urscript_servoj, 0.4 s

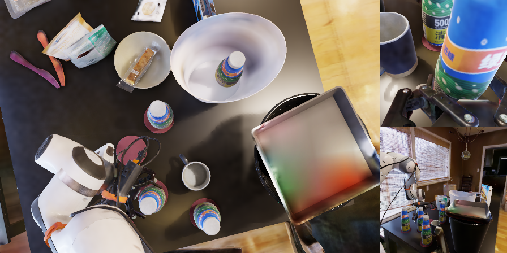R joints 1 39 23 -114 -38 95 -9, 394 45 62, -43 -68 -60, -85 52 3, 85. Camera 519 -25 1153, 8 -3 -100, -2 -100 3
servoj([0.0146, 0.6763, 0.4022, -1.9925, -0.6708, 1.6568, -0.1629])
rq_move(0)

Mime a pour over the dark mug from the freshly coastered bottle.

servoj([0.0417, 0.7028, 0.3765, -1.9592, -0.7044, 1.6370, -0.1453])
rq_move(1)
